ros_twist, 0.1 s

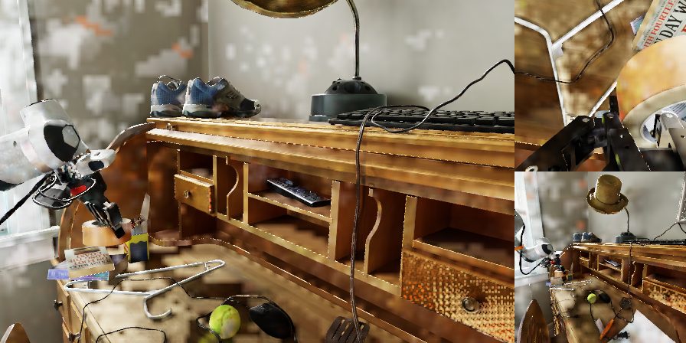R 689 132 141, 39 -13 -91, 10 99 -9, 24. Camera 236 -655 453, 78 59 -18, 61 -80 1

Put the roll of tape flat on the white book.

twist: {linear: {x: -0.033, y: 0.117, z: -0.043}, angular: {x: 0.19, y: -0.13, z: 0.46}}
gripper: {position: 0.000}
